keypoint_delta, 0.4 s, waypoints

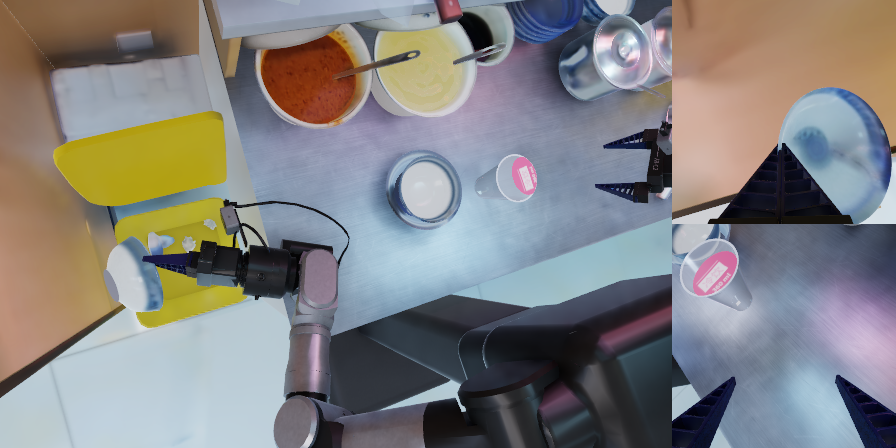R 829 747 192, -57 81 13, 44 17 88, 103. L -81 802 -7, -98 7 17, 2 96 -29, 3. Camera 887, 29 96 7, 96 -29 0

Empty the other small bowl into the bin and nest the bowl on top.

R500500500498499496502501504 L514472514506522510503530506
